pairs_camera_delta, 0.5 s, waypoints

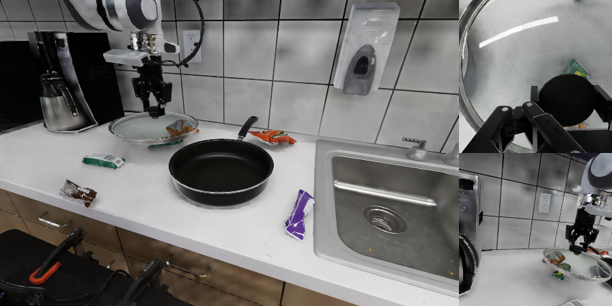R -238 -132 709, -5 89 45, -88 -25 40, 59. Camera 362, 1 -88 -47

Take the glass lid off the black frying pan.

position x=-156 y=-80 z=+123 rotation rx=+1.5 ry=+2.2 rz=-1.5 grip=-40
